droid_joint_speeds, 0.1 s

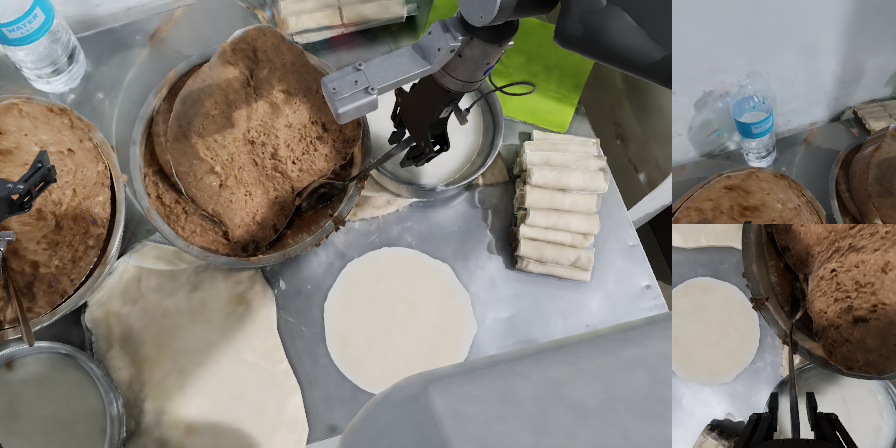R joints 63 38 -81 -83 12 34 68, 410 -88 163, -11 30 -95, 99 9 -9, 25. L joints 9 18 -21 -117 2 55 -42, 460 328 266, 78 -20 -59, -25 -97 1, 70. Camera 112 76 951, 28 -8 -96, -27 -96 0

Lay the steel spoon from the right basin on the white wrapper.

[-0.02, -0.07, -0.04, 0.05, -0.01, 0.05, -0.03, 0.71, 0.00, 0.00, 0.00, 0.00, 0.00, 0.00, 0.00, 0.00]
